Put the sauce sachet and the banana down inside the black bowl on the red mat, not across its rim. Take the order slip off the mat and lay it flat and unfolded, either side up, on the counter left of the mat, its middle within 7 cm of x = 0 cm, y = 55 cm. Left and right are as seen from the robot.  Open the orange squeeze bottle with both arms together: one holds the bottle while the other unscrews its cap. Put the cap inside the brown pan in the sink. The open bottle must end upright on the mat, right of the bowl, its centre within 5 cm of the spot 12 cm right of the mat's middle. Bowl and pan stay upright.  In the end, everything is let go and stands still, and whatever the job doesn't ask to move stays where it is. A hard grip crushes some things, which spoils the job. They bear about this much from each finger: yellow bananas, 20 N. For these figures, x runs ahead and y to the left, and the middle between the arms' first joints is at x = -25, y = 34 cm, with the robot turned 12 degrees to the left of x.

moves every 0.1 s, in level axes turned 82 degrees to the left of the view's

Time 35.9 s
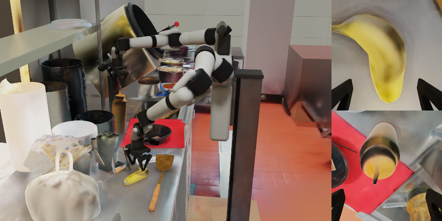C546 R564580383500600500573500568090e577520303 L436639329500600501435501424071e412532264

L502533498
L502524500
L501519500
L500509502
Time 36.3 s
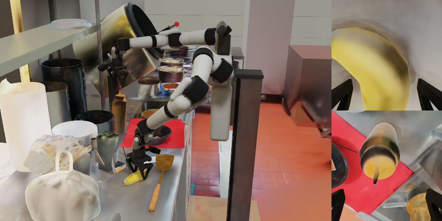C546 R564580383500600500573500568090e577520303 L437650327501600499435500424071e413539267

L500503502
L499500503
L499500503
L499500503
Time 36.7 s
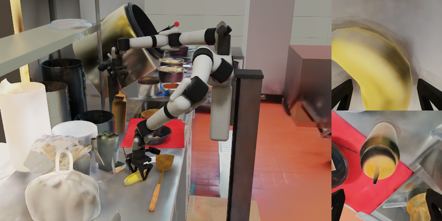C546 R564580383500600500573500568090e577520303 L437651328501600500435500424071e413539267

hold
hold
hold
L500500500500499500495
L500500500500499500495
